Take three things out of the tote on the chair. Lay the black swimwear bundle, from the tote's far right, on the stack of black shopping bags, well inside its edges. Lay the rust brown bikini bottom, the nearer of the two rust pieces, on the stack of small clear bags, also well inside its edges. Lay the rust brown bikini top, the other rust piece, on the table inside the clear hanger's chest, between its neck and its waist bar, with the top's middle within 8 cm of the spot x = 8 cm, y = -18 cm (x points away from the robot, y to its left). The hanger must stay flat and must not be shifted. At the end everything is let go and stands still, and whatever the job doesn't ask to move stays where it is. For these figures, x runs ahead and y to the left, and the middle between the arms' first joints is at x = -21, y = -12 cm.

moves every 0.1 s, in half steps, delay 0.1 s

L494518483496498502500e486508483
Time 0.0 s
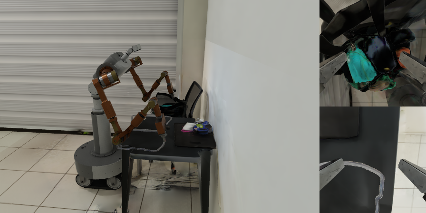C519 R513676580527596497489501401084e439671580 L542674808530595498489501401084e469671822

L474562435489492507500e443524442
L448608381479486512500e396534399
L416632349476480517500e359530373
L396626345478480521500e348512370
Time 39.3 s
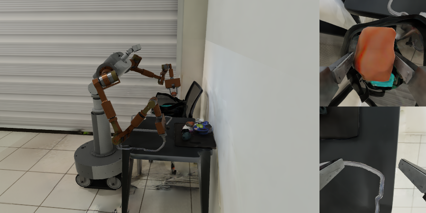C519 R513676580527596497489501401084e439671580 L540653766513597477401510490057e513621854

L450540347495500509500e546502392
L432544329495500507500e548494372
L415546325496502504500e544486358
L404546330498502504500e537478349
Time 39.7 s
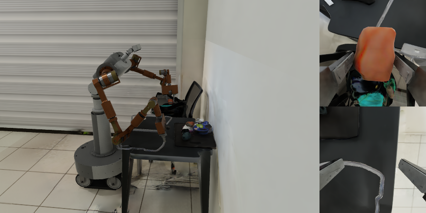C519 R513676580527596497489501401084e439671580 L527663733507596474401504488057e522621831

L395546343e527470346
L394548363e515464351
L398548387502504498500e504460361
L411542412504504496500e496460376
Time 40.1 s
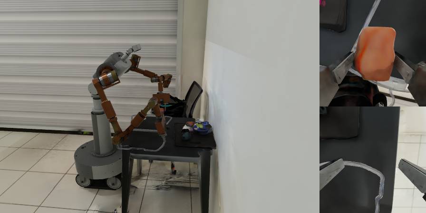C519 R513676580527596497489501401084e439671580 L505674701505596473401502488057e528615800

L428536436503502494500e490466398
L449528456501502494500e489474425
L471516475e493484459
L489506491e498494484
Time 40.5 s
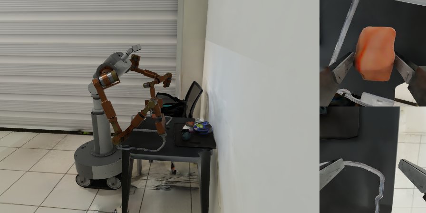C519 R513676580527596497489501401084e439671580 L491682688508597475401506490057e526609780

hold
hold
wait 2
L497508492
L496518486
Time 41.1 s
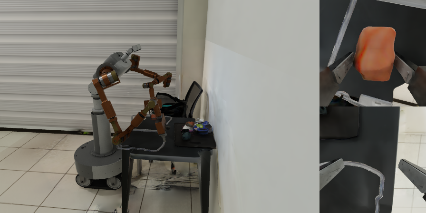C519 R513676580527596497489501401084e439671580 L491682687509596475401506490057e526608778

L494520487
L492520487
L495522489
L497524492
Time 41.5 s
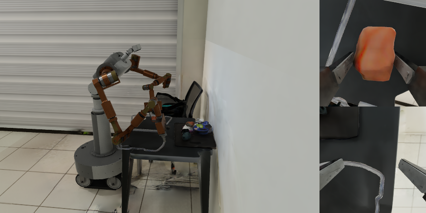C519 R513676580527596497489501401084e439671580 L491686684509596475401507489057e524610776

L500526496
L498526500
L498514500
L500508500
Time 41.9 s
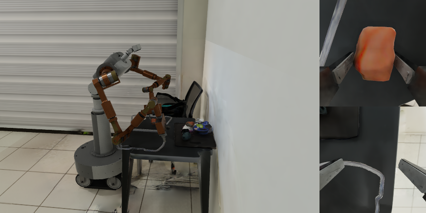C519 R513676580527596497489501401084e439671580 L490691684509596475401507489057e523613776

L500510500
L500512500
L500512500
L500508500
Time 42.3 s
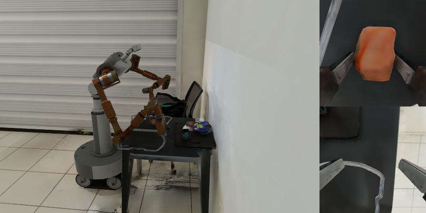C519 R513676580527596497489501401084e439671580 L490693683509596475401507489057e523614776

L500502500
L500498500500500500528
L500498500500500500528
L500500500500500500511
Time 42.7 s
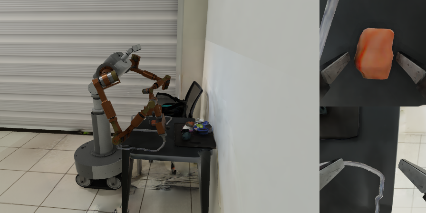C519 R513676580527596497489501401084e439671580 L490694683509596475401507489079e522614776

L500498500
L498486504
L497476506
L498474504
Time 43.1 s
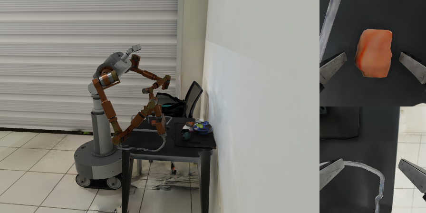C519 R513676580527596497489501401084e439671580 L490693683509596475401507489084e523614776

L500474502
L500474500
L500472500
L500484500
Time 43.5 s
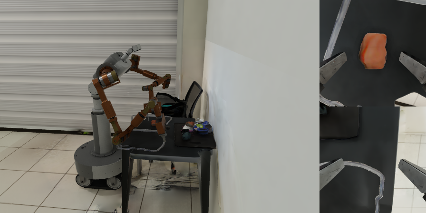C519 R513676580527596497489501401084e439671580 L489687684509596475401507490084e524611776

L502496498
hold
hold
L514462513e512480513
L541380542e535438544
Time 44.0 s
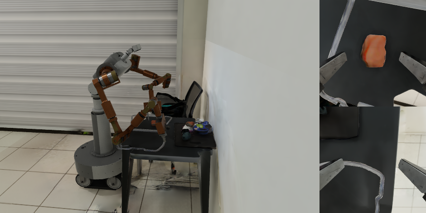C519 R513676580527596497489501401084e439671580 L490684684509596475401506490084e525608777

L556322564e548410567
L543354557e535426556
L519438526e513468527
L503490506
